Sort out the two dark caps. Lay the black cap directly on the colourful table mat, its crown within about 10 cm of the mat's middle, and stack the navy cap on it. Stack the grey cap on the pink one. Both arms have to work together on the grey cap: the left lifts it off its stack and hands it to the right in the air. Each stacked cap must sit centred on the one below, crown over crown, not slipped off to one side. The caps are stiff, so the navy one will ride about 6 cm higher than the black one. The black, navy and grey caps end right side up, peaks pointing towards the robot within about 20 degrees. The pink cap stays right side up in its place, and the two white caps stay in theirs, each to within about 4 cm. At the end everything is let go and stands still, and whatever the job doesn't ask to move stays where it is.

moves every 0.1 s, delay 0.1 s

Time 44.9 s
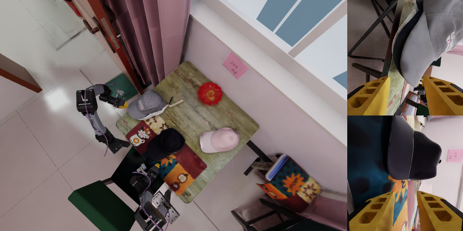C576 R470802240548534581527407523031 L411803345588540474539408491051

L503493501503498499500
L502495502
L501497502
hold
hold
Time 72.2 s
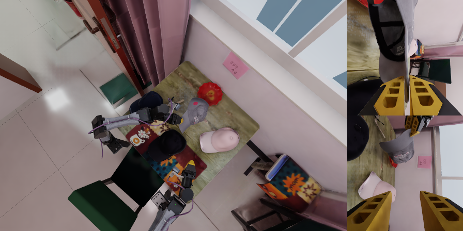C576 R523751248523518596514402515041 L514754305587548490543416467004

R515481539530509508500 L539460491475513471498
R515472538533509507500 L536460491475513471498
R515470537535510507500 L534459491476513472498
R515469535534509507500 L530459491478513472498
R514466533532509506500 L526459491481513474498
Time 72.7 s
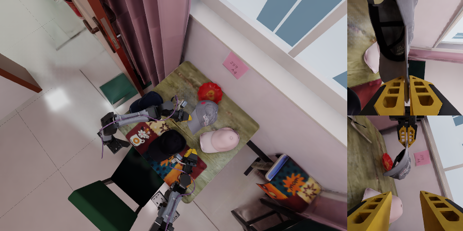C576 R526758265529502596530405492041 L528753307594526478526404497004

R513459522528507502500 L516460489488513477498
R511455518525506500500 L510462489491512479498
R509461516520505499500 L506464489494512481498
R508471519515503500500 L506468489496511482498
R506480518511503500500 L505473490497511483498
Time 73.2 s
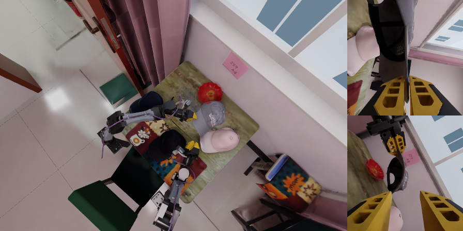C576 R530752274536483592534411470041 L535749308596510473514402515004

R506484515509502500500 L502478489499510486498
R504486513507502500500 L500479489501510487498
R504486513506501500500 L498478488503510488498
R503487512505501499500 L498478488504510488498
R504489513505501499500 L498479489504509488498
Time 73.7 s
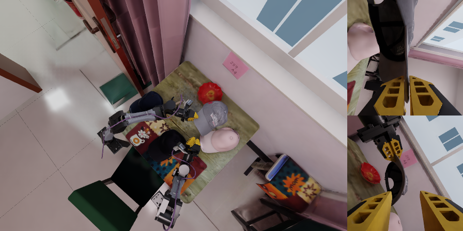C576 R531749279537478590534413465041 L536748308596505473511403520004

R503493513503501500500 L498480489504509488498
R503494511503501500500 L497482490504508489498
R502494508 L497485491503507491498
R502497507 L497486493503505493498
R502498507 L498489495502503494498
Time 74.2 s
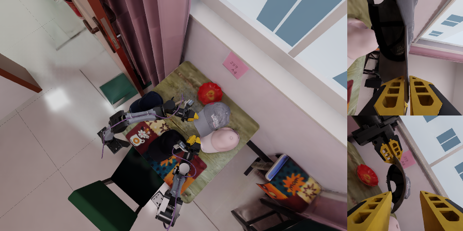C576 R532747281538476590534413463041 L536745307594500467506402517004

R502498507 L499493498501501496498
R501497505 L500497500
R501496502
R500496500 L501503501
R500497500 L501504501
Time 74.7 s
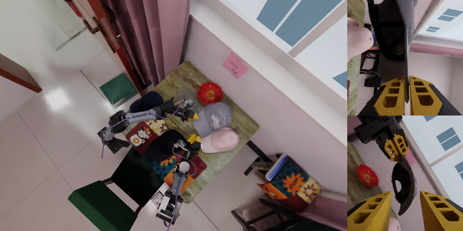C576 R532747283538476589534414463041 L536742306593495464501401516004

R500497500 L501504501
R500498500 L501503501
L501503501
L500503501
L500502500
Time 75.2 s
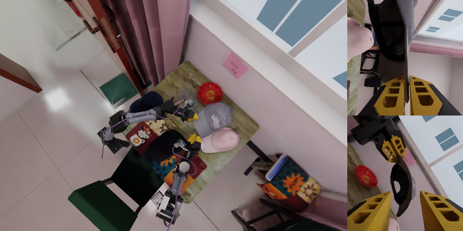C576 R533746283538475589534414461041 L536742306593495464501401516004

L500502500
L500502500
R503496506 L500502500
R506492511501502500500 L500502500
R509490517 L500502500
R510496518 L500502500
R510502517497502501500 L500502500
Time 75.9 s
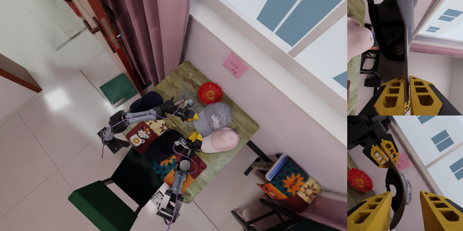C576 R534741286539470587532415457041 L536742306593495464501401516004

R508507513495502502500 L500502500
R507509511495501502500 L500502500
R506509510495501502500 L500502500
R506509511495501502500 L500502500
R506509511495501502500
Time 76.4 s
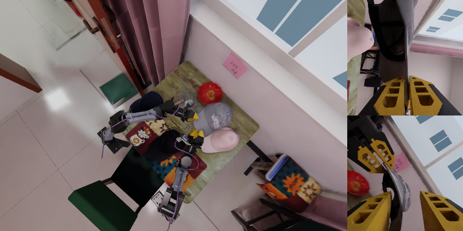C576 R536739290539469586531416456041 L536742306593495465501401516004

R506509511495501502500
R506509511495501502500
R505510509494500502500
R503511506494500502500
R502511504495500502500
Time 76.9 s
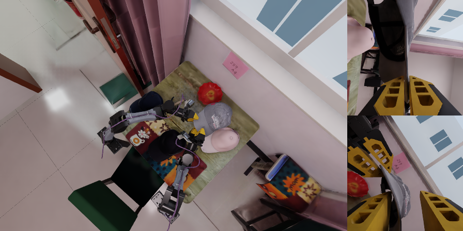C576 R538738293540469586531416456041 L536743306593496465502401516004

R502511503495500502500
R502510503495500501500
R502510503495500501500
R502508502496500501500
R501505501
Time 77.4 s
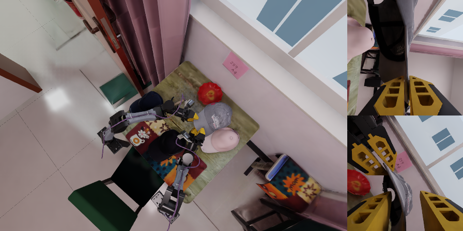C576 R538740294540472587532415458041 L536743306593496465501401516004

R501503501
hold
hold
hold
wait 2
R499499500500500499460
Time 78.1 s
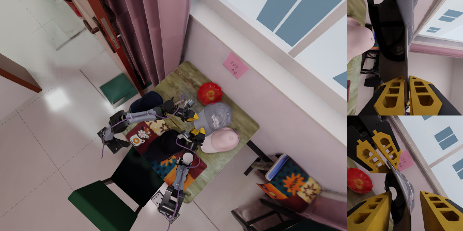C576 R538741294540474588533415460041 L536743306593496465502401516004

R499499500500500499460
R500499500500500500482
R500497499501500500492
R500498499501500500492
R500498499501500500492
R500497499
R500497499
R500497499
R500498499
R499498499
R499498499
R500498499
R500498499
R500498499
R499498500
R499498500
R500498499
R501498499
R500498499 L500500500501501500514
R499498500 L500500500501501500514
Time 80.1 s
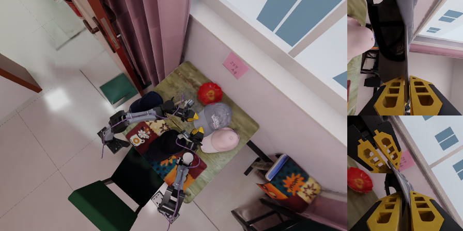C576 R538742295540475588533414461008 L536743306594496465502401516005

L500499499500501500510
R500498499
R500498499
R500498499
L500499500500500500519
L500500501500500500519
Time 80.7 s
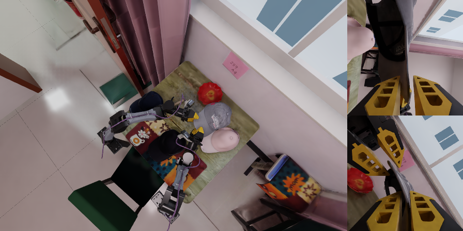C576 R538742295540475588533415460008 L536743306594496465502401516021

L489500504500500500510
L480501508
L479501508
L476491508
R501496498 L476484506501500496500
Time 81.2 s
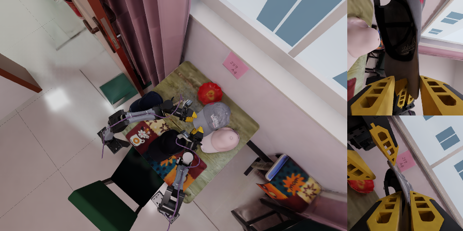C576 R538742295539475589534414461008 L533748308594499466505402517036

R501497498 L476485504501501496500
R501498499 L478485503501501496500
R502499499 L480484502501502496500
L482482500502502495500
L483481500502501495500
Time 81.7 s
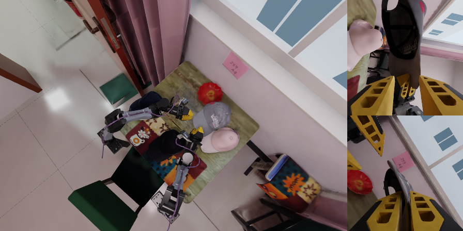C576 R538741295539474588533415460008 L527749311594500466506402518036

L483481499502501495500
L482482500502501495500
L485483500502501495500
L488483499502501495500
L490483498501501495500
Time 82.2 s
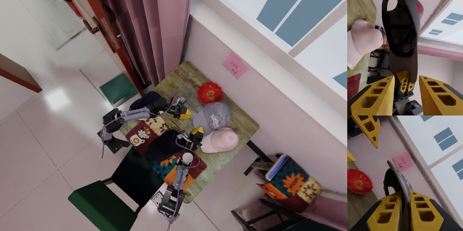C576 R538741295539474588533415460008 L524748312594499466506402517036

L491484497501501495500
L491484497501501496500
L492485498501501496500
L495488499
L498495500
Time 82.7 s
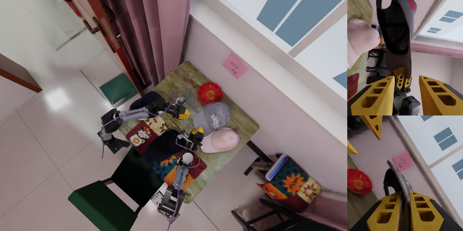C576 R538741294540474588533415459008 L522744311594496465502401516036

L500503500
L501506500
L501505500
L501504500
L501504501
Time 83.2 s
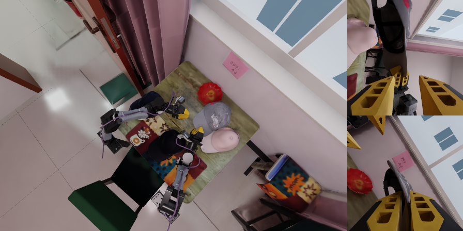C576 R538741295540474588533415460008 L522743311593495465501401516036

L501503501
L501503501
L501503500
L501503500
L501503501
R508504493496502496493 L493502513502497503500
R517509485492503492493 L485501526504494505500
R515509486493502493493 L486501524504494504500
R515512483491501492493 L481496527506494504500
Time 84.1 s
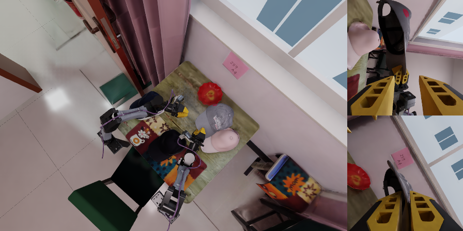C576 R543742292543476587528412461008 L520744316595498468503401516036

R510514484489499491493 L479493525508494504500
R510515483488498490493 L476494528509493506500
R512516481487499490493 L473495533510492507500
R512517481487499489493 L473497534510492507500
R510518482486499489493 L473499533510493508500
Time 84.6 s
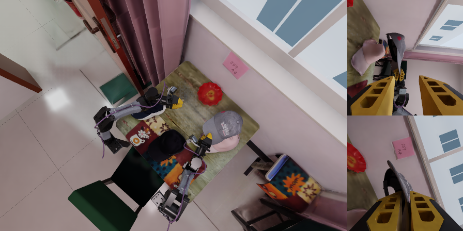C576 R553746285546482587517406471008 L511741330598504479506401508036

R502514489490497492493 L482501520507496507500
R501514490490497492493 L480499519507496507500
R502515490489497492493 L477494520508495506500
R505518486488499491493 L471488526510494506500
R506521486488499491493 L465484529511493506500
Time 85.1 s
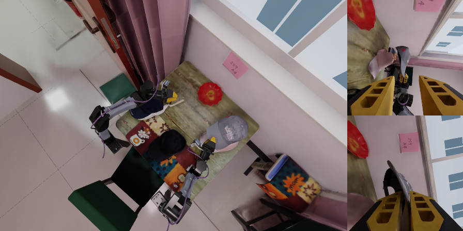C576 R559751280546488588506402483008 L503744341598515489515401503036

R503524488489499491493 L464485527511494506500
R499525492490498492493 L465485524511494507500
R496530495492498493493 L464485521510495507500
R495536497494497495493 L462485519510495508500
R495542498495497496493 L461485518510495508500
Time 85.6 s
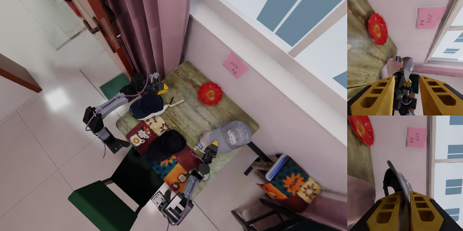C576 R563756275548493588496400494008 L488742355597524502524403497036

R495535499496497498493 L474487510508498506500
R494534499498497498493 L472487508508498506500
R492530499500497497493 L469489508507498507500
R492535499501497497493 L460488511508496508500
R491538499500497499493 L455484510508496508500
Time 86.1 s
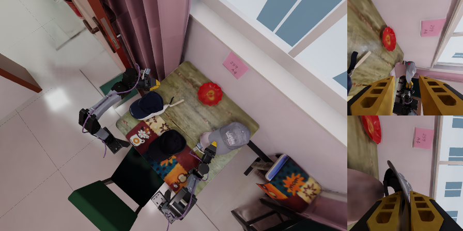C576 R563767275547495588493400497008 L475742362594532510533406493036

R491534499500497499493 L455483506509496508500
R491528498501497499493 L456484503508497509500
R490524498501497498493 L456487499507497509500
R490526498501497499493 L455489497506497510500
R490527498500497499493 L455490494506498510500
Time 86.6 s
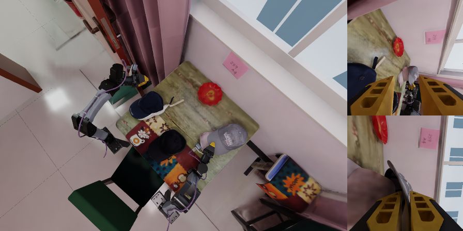C576 R563777275547495588493400498008 L457738367589539521542410490036

R490522498500497499493 L455490491505498510500
R490516498500497499493 L454490488505498510500
R490511498500497499493 L455491486504498510500
R490510499 L456491481503499510500
R491512499499497501493 L457491478503499510500
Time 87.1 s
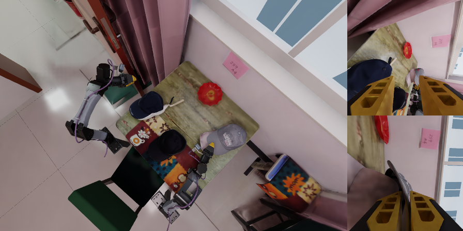C576 R563780274547493588492400497008 L438736367583548529552415490036

R491513499499497501493 L458492476502500510500
R491513500499497501493 L460492472502500510500
R494509500 L461492469501500510500
R497503500 L464494467500501510500
R499498500 L465494464500501509500
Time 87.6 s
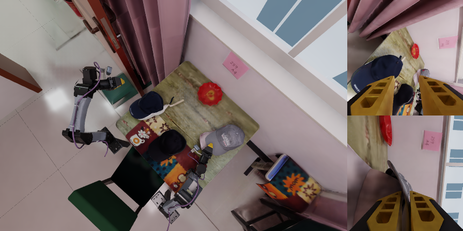C576 R561783274546495589493400498008 L421734361576555536561422491036

R499498500 L468495464500501509500
L472496464499501508500
L484496472499503506500
L487497475498503505500
L489497477498503504500
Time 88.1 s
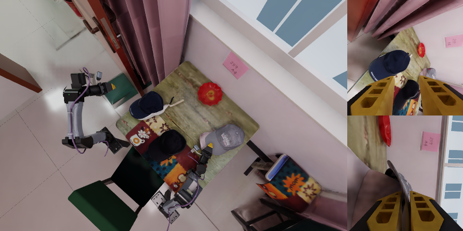C576 R561783274545494589492400497008 L409732352570561539568427492036

L488497478498502504500
L490495478499502503500
L494494480499502503500
L495494481499502502500
L496495483499502502500
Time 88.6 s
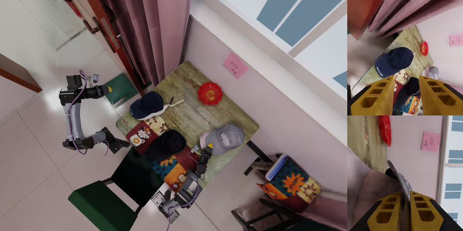C576 R561783274545494589492400497008 L404732348567564538571429494036

L494495483499502502500
L495495484499502502500
L496495484499502502500
L499495485499503501500
L501495487
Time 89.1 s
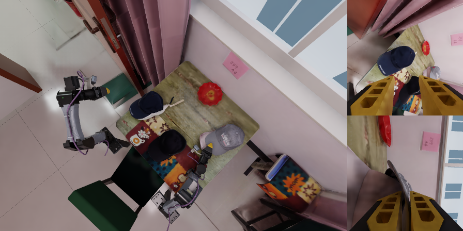C576 R561783274545494589492400497008 L401732346565565539572431494036

L501495489
L502495490
L502495490
L503495491
L502496492
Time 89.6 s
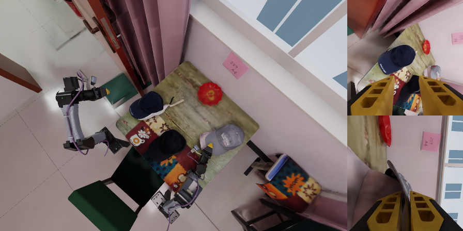C576 R561783274545494589492400497008 L401732345565565538573431493036

L502498494
L502499496
L501499498
hold
L501498500
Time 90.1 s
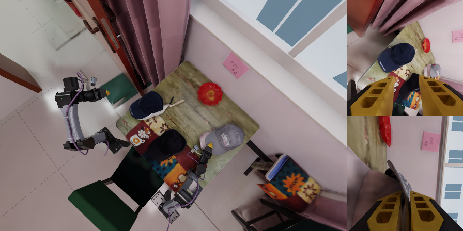C576 R561783274545494589492400497008 L401731343566566536573432493036

hold
hold
hold
hold
R499505500499500502509
R497510500498500503500
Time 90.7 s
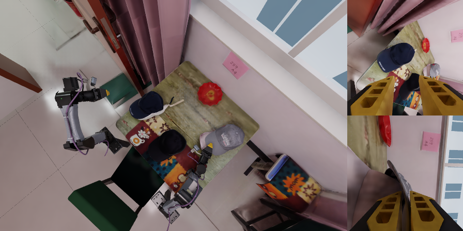C576 R561783274545494589492400497008 L401731343566566536572431493036

R495516499497500506500
R494520499497500507500
R493522499496500508500
R493524500496500509500
R494525500496500509500
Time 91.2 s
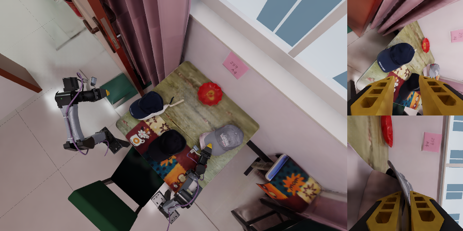C576 R560784273545496589493400498008 L401731343566566536572431493036

R494527500496500510500
R494528499495500510500
R494530499495500510500
R495526500495500509500
R496527500495501509500
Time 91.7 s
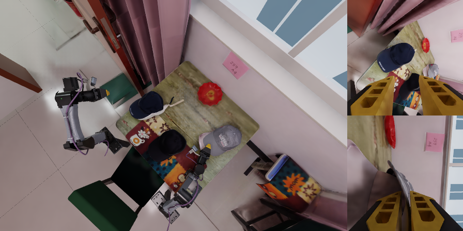C576 R558787273545498589497400499008 L401731343566566536572431493036

R496526500496501509500
R496525500496501508500
R497525500496500508500
R497524500496500508500
R497524500495500508500
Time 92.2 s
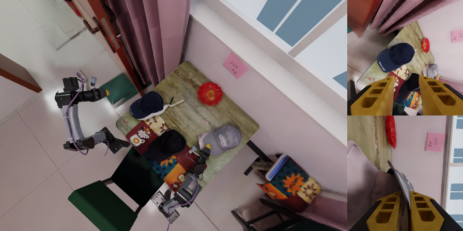C576 R558787273545498589497400499008 L401731343566566536572431493036

R497524500495500508500
R497522500496500508500
R498520500496500507509
R499516500496500505500
R500512500497500504500
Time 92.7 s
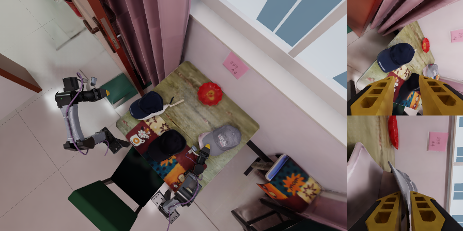C576 R557790273545501589501400500010 L401731343566566536572431493036

R500510500497500503500
R500510500497500503500
R500509500497500503500
R500508500498500503500
R500507500498500502500
R500506500498500502500
R500506499
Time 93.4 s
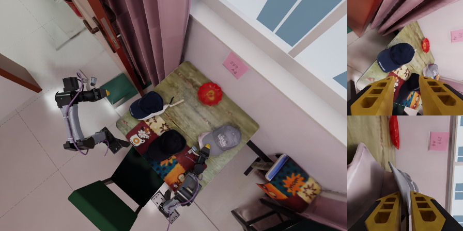C576 R557791273545502589502400501010 L401731343566566536572431493036

R500506499
R500505499498500502509
R500504500
R500503500
hold
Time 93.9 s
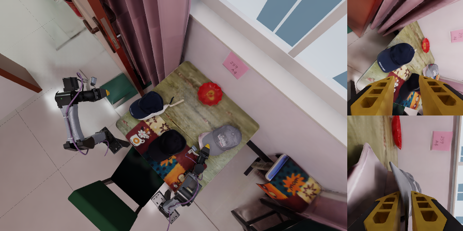C576 R557793273545504589504400503012 L401731343566565537572431493036

hold
hold
R500499500501500500514
hold
R501489500503500496496
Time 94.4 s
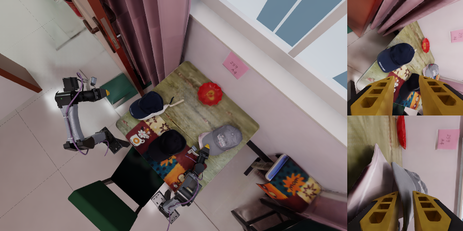C576 R557797272545510589510401506021 L401731343566565537572431493036

R501482501504500492491
R501482501504500492500
R501483501504500493500
R501483501504500493500
R501484501504500494500
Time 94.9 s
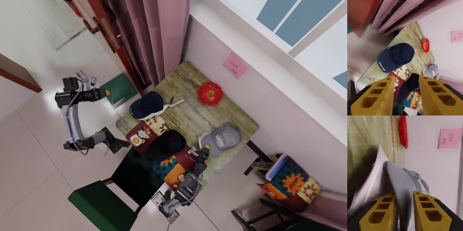C576 R557797272545511589510401507018 L401731343566565537572431493036

R500485499504500494506
R498486498504500495506
R496486495504500496500
R495486494504500496500
R495484494504500496500
